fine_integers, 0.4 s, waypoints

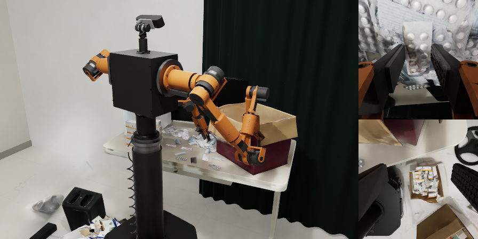R 374 -404 215, 25 1 -97, -1 -100 -1, 73. L 629 62 45, 41 -14 -90, 17 98 -7, 33. Camera -1033 -1088 918, 72 61 -34, 64 -76 0
37362,-40363,21501,-31033,162,-3953,7260,62867,6215,4500,2133,26938,-1492,3312

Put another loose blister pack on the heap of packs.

37364,-40366,21504,-31033,162,-3953,7260,62808,6273,4508,2123,26959,-1482,4812
